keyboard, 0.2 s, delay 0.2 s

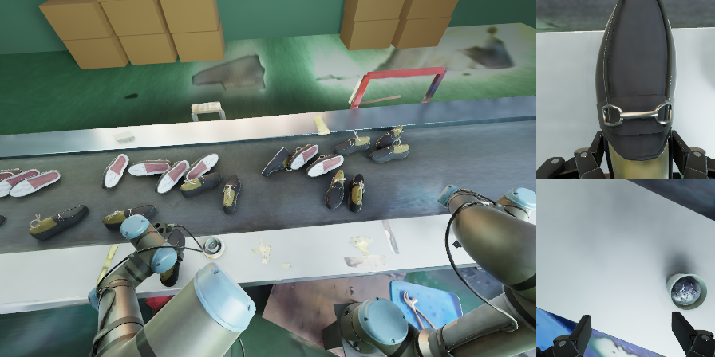R 773 913 386, 0 100 0, 87 0 50, 88. L -427 924 313, 1 100 0, 100 -1 7, 72. Camera 978, -2 78 63, 100 3 0

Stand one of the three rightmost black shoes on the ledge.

R> d9 w13 q1 x1 L> x40
